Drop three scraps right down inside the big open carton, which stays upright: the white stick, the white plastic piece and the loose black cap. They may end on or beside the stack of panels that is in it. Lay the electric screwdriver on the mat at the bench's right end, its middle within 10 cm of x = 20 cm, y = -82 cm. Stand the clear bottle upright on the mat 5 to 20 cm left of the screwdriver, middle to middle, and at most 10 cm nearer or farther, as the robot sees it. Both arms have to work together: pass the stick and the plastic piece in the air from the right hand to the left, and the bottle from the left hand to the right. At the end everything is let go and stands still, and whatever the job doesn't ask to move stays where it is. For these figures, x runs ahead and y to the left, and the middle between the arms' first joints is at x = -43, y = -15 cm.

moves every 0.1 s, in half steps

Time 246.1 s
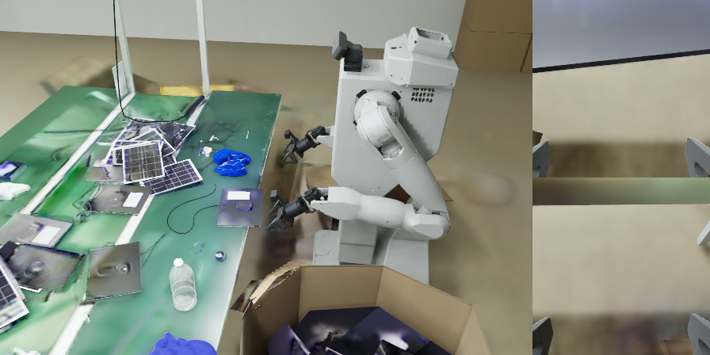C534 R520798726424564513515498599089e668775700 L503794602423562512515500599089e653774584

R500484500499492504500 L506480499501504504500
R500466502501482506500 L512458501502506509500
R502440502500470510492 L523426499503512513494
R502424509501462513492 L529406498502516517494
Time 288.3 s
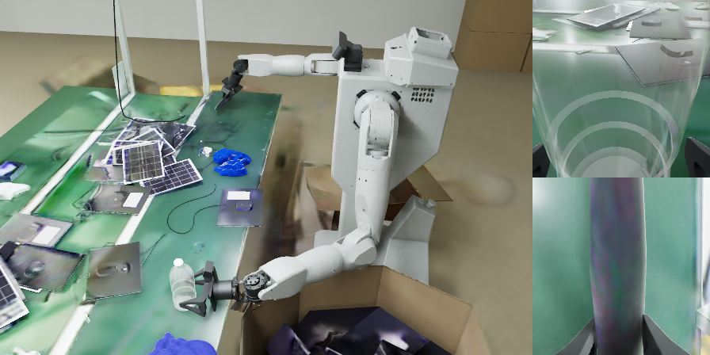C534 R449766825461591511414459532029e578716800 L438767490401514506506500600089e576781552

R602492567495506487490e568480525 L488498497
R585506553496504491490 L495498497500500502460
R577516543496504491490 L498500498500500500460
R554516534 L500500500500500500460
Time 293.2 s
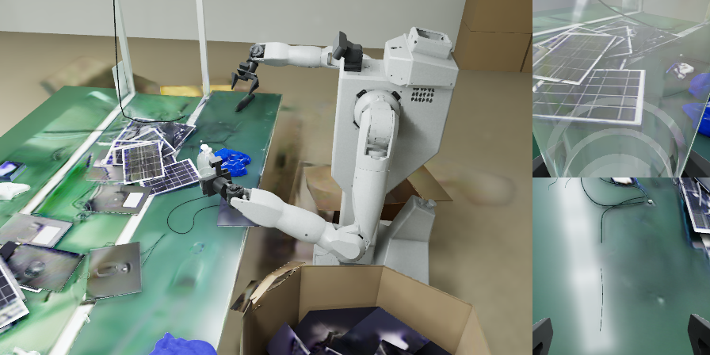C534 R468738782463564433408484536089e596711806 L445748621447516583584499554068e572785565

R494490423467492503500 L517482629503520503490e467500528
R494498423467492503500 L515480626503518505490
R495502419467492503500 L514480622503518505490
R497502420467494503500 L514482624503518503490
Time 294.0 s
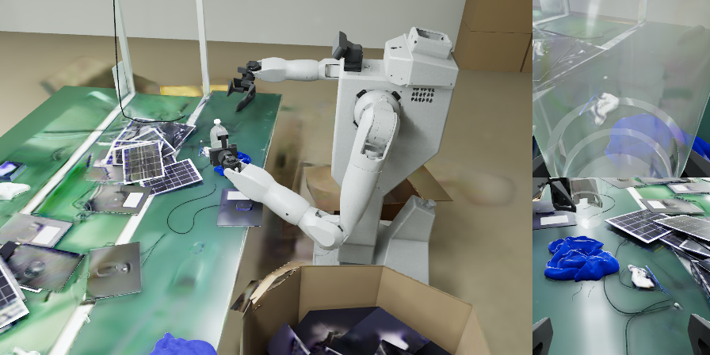C534 R465734753465525410406494534089e593724801 L453750674472517594596499529068e559785582

R499504418467492503500 L512478625503518503490
R497500430471494502500 L515476628505520503490
R496494442475494503500 L513478630505520505490
R498496461483496502500 L513478628505518503490
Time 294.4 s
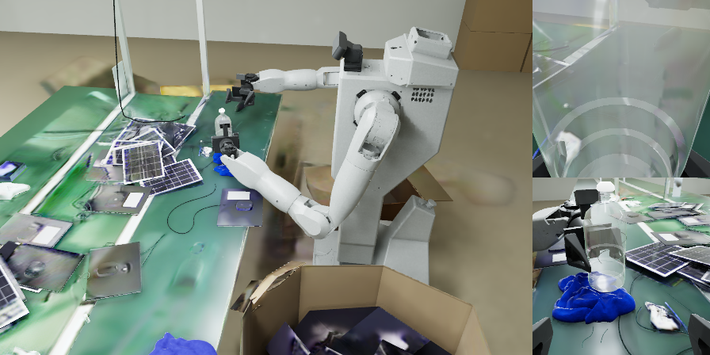C534 R464735741468508405405500532089e590732797 L456751699483517597599499517068e551783595

R500496473489498502500 L515478628505520503490
R501496486494498501500e498518489 L514478614505518503490
R501496494e499514494 L512476597503514503490
R503498497 L507474563505510503490
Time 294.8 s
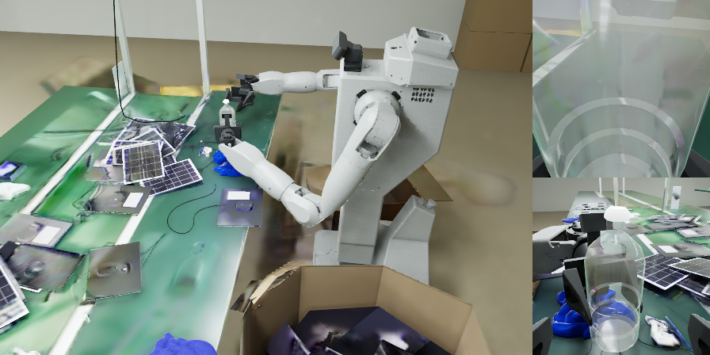C534 R463733739468503405405499532089e590735796 L458751720494516599600499506068e545780607

R505502495 L503478542505508503490
R503502495 L502482519
R503502497 L501484506
R503500497 L503482503
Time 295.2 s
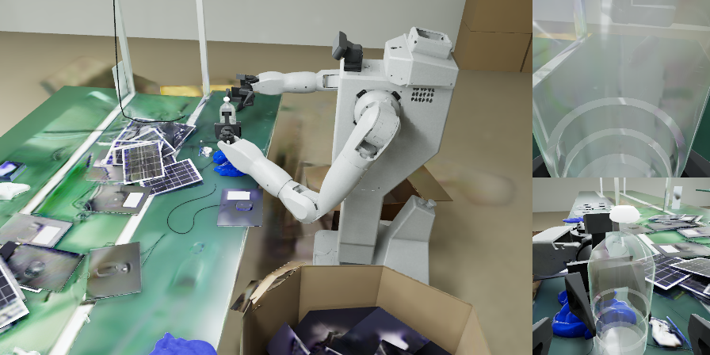C534 R464733739468503405405499532089e590735796 L458750724496516599600499504068e543778609

L503482503
L503482503
L503482503
L502484500
L502488500
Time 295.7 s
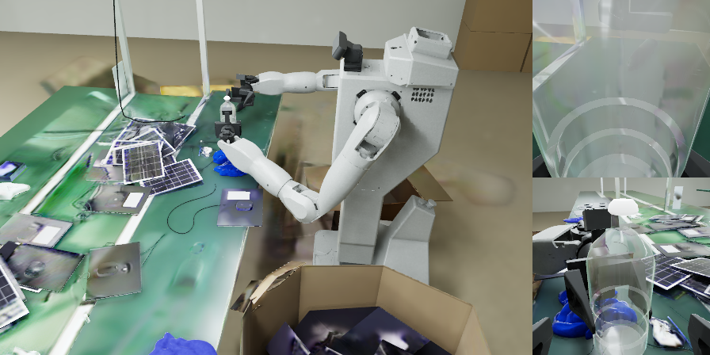C534 R464733738469503405405499531089e590735796 L459749724496514599600500504068e543778610

L500494500
hold
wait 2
R496502489
R494504478
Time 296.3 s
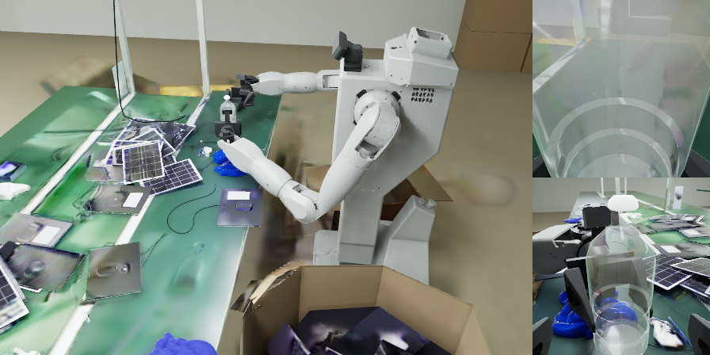C534 R464733738469503405405500531089e589736795 L459748724496514599600500504068e543778610

R488506463
R484506451
R482500451
R484498451
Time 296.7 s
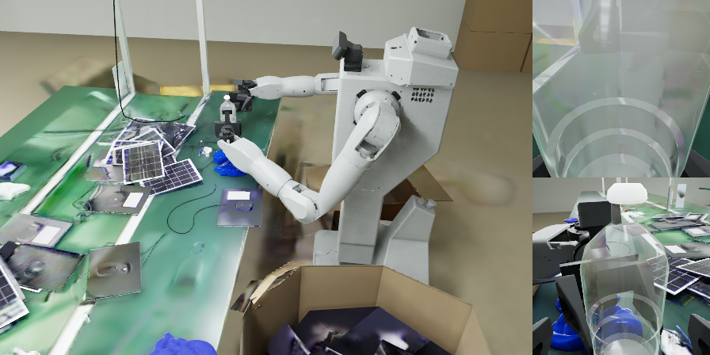C534 R461735729469503405405500531089e586739793 L459748724496514599600500504068e543778610

R483496455
R485496458
R485496464
R488496469e485520482
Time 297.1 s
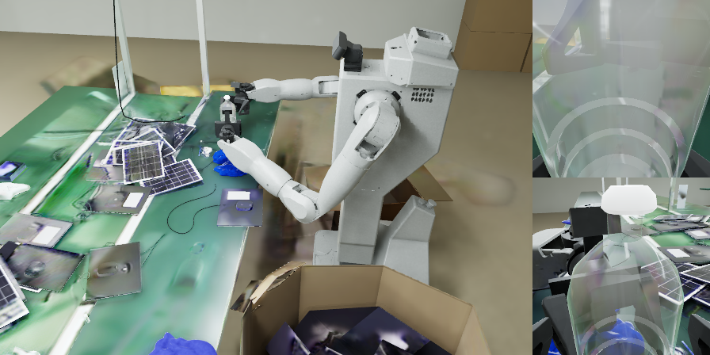C534 R459736721469504405405500531089e583742790 L459748724496514599600500504068e543778610

R492496480e491516486
R495498485
R497500495500502500460
R496502501500502500460
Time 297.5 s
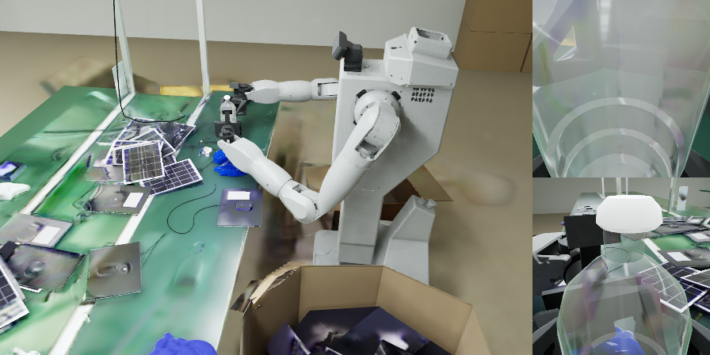C534 R457735718469503405405500531072e581744788 L459748724497514599600500503068e543778610

R500502502500500500460
R502502500500500500460
R502500502502500500460
R502502502502500500460
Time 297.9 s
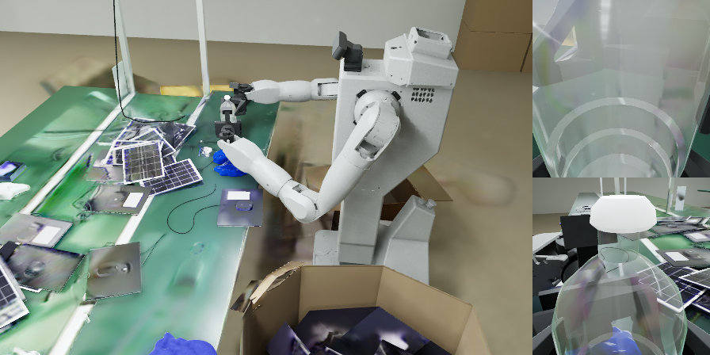C534 R457735718468503405405500532069e581744788 L459748724497514599600500503068e543778610

hold
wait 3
L500500500500500500523
L500500500500500498523
L500502500498500498520
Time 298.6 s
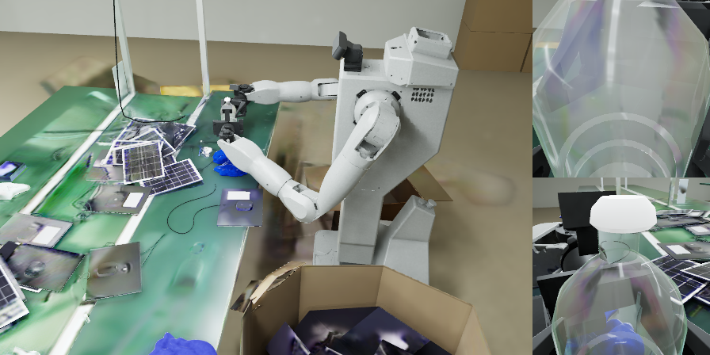C534 R458738718469506405405500531069e582744788 L459746724497512599600500503087e543778610

R498488500 L500510500
R498484502 L500512498
R498484502 L498510498
R498488502 L500508500
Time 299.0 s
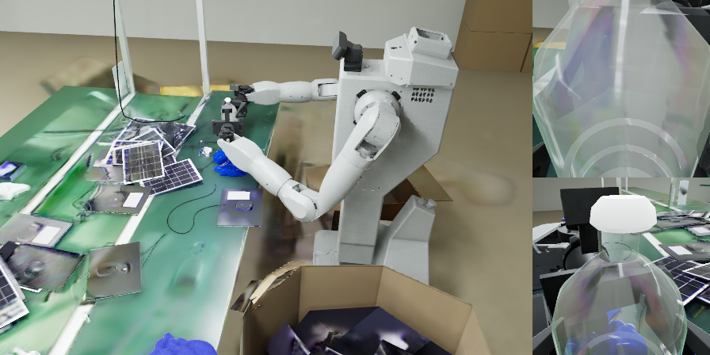C534 R458737717469505405405501531069e582744788 L459746724497513599600500503089e543778610

R504494517 L501504484
R511498535 L502500470
R520504570500504500490 L502492443
R527510594500508498490 L501490420
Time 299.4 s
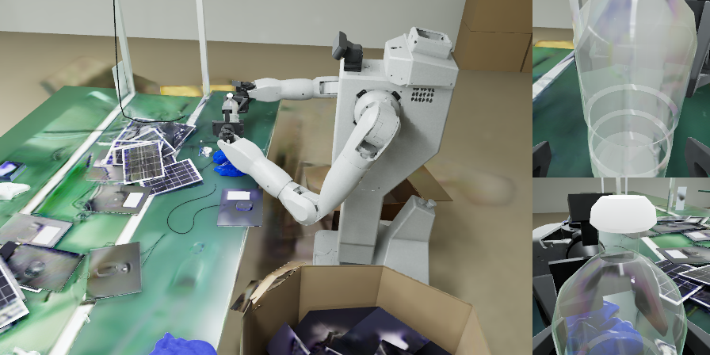C534 R460734726468503405405499532069e586742791 L459744717497513599600500503089e543779606

R531518613501512496490 L500484406
R534524618503516497490e567472529 L502482404
R535528622503520497490e572472528 L505476411
R538532625501520496490 L506474417
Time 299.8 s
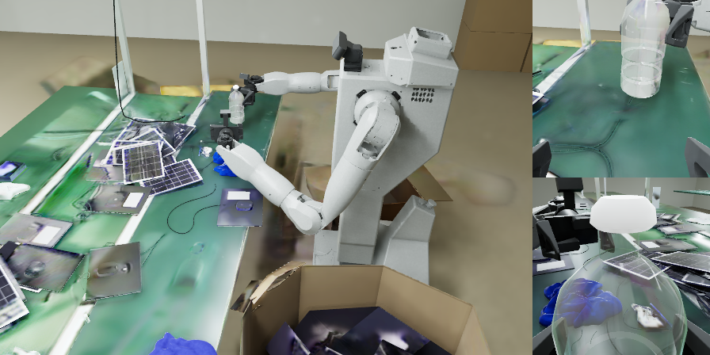C534 R465736749457502410410499543069e597735797 L459739699497513599600500503089e544780595

R540538625501520494490 L505482442
R527528584501514494490 L504494474
R524520579501514496490 L503498484
R516510549500510500490 L506498493
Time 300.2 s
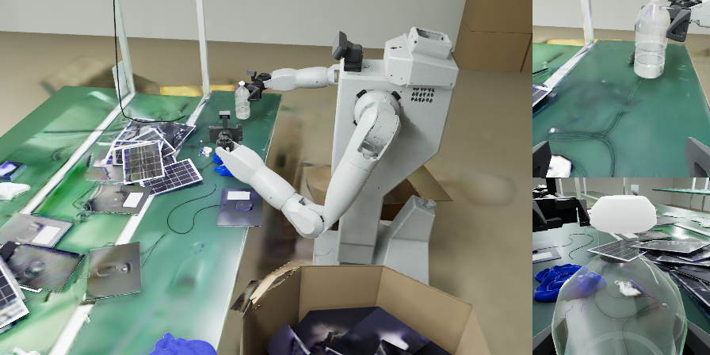C534 R471738767448503414414500552069e607728801 L459737692496514599600501504089e544780590

R522522568500512498490e531486507 L505500495
R528534596501516496490e536484506
R529536601500516498490
R528550586501512494490
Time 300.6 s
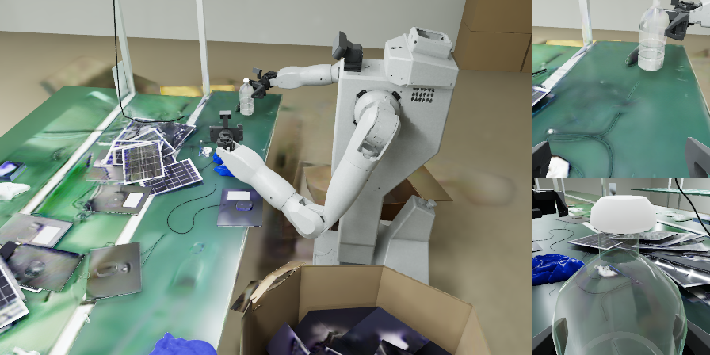C534 R474742783440503420420499560069e612725802 L460737692497514599600500503089e545780590

R520550558501506494490
R514538540
R507532526
R503534515
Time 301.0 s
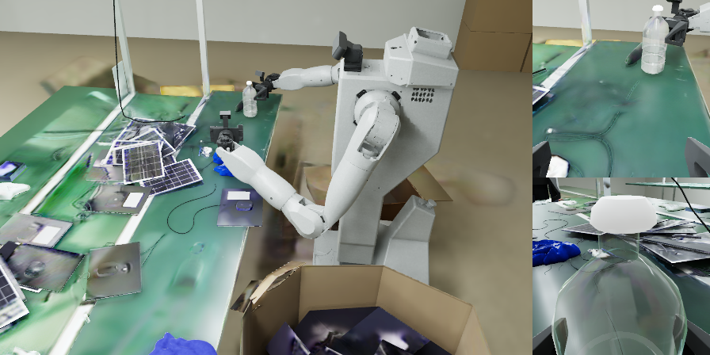C534 R477750793438505421421500562069e613726802 L460737692497514599600500503089e545780590

R503528505
R502520500
R500514498
R500510500
